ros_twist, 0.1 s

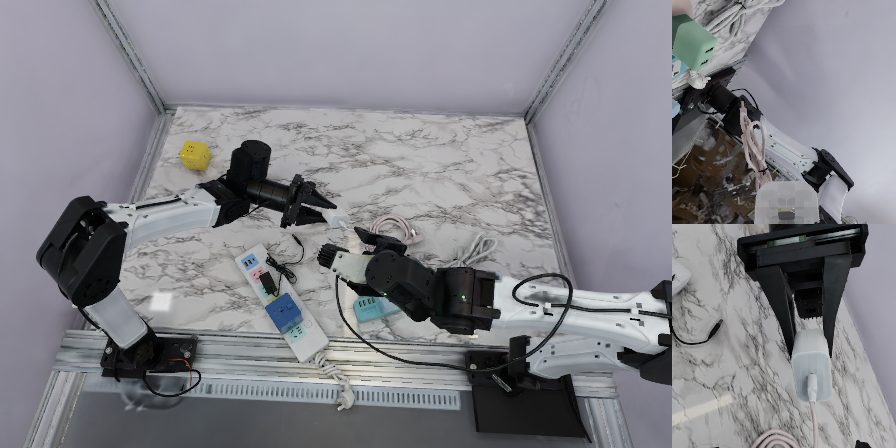R 171 -45 247, 69 54 -48, 70 -33 63, 55. L 267 8 207, -17 -96 -21, 59 -27 76, 26. Camera -114 -29 872, 47 3 -88, 4 -100 -1

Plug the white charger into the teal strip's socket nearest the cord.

right_twist: {linear: {x: 0.026, y: 0.016, z: -0.016}, angular: {x: 0.00, y: 0.00, z: 0.00}}
right_gripper: {position: 0.055}
left_twist: {linear: {x: -0.009, y: 0.001, z: 0.007}, angular: {x: 0.06, y: 0.06, z: -0.02}}
left_gripper: {position: 0.000}
